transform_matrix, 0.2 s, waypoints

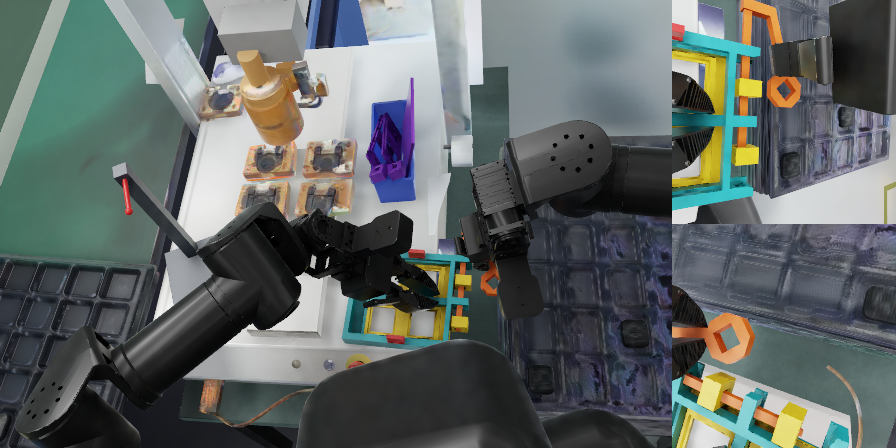R 397 -187 40, 16 -5 -99, 11 99 -3, 8. L 372 -78 38, -26 -59 -76, -92 39 1, 11. Camera -1 -9 967, 50 3 -86, -25 -95 -18
right matrix: -0.981 0.111 0.157 0.397 0.105 0.993 -0.050 -0.187 -0.161 -0.033 -0.986 0.040; gripper: 0.008
left matrix: -0.288 -0.921 -0.263 0.372 -0.704 0.390 -0.593 -0.078 0.649 0.014 -0.761 0.038; gripper: 0.011

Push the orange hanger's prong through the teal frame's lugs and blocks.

right matrix: -0.986 0.081 0.147 0.375 0.078 0.997 -0.028 -0.170 -0.148 -0.016 -0.989 0.038; gripper: 0.000
left matrix: -0.292 -0.929 -0.228 0.387 -0.712 0.370 -0.597 -0.075 0.639 -0.011 -0.769 0.036; gripper: 0.000
